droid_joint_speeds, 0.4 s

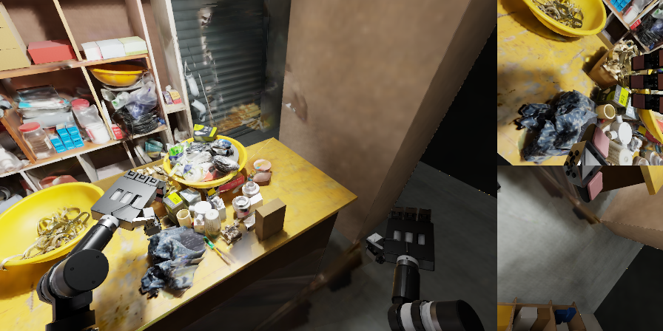R joints 97 -89 -99 -106 -63 47 35, 517 -473 144, 76 18 -62, 19 -98 -6, 117, tips -37 85 167, 69 210 227, 67 239 202, 64 257 170. L joints 70 115 80 104 164 40 57, 604 291 233, 36 -72 -59, -83 -54 15, 88, tips -27 -97 158, 2 -187 192, -5 -211 167, -4 -230 138. Torso joints 90. Base. Camera 112 -4 825, 78 -2 -62, -3 -100 0

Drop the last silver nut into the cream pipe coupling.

[0.00, 0.00, 0.00, 0.00, 0.00, 0.00, 0.00, 0.00, 0.000, 0.000, 0.000, 0.000, 0.000, 0.000, 0.000, 0.000, 0.000, 0.000, 0.000, 0.000, 0.17, -0.08, 0.10, 0.17, -0.01, 0.02, -0.10, 0.28, 0.000, 0.000, 0.000, 0.000, 0.000, 0.000, 0.000, 0.000, 0.000, 0.000, 0.000, 0.000, 0.000, 0.000, 0.000, 0.000]
